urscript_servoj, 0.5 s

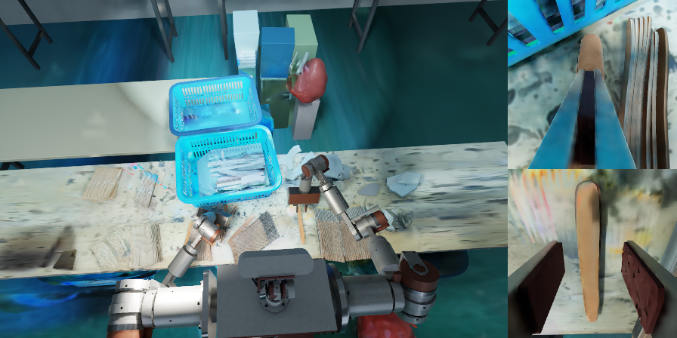R joints 145 -85 -124 -63 38 120 33, 455 -205 57, -20 0 -98, -3 -100 1, 37. L joints -90 -90 135 -115 11 85 -19, 474 194 41, 49 -22 -85, -40 -92 0, 0. Camera -82 42 1402, 51 -1 -86, -6 -100 -2
servoj([2.5384, -1.4796, -2.1564, -1.1034, 0.6633, 2.0866, 0.5705]) # right
rq_move(144) # right
servoj([-1.5677, -1.5746, 2.3509, -2.0152, 0.1946, 1.4821, -0.3302]) # left
rq_move(255) # left

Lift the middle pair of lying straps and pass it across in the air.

rq_move(146) # right
servoj([-1.5545, -1.5729, 2.3434, -1.9803, 0.2061, 1.4384, -0.3339]) # left
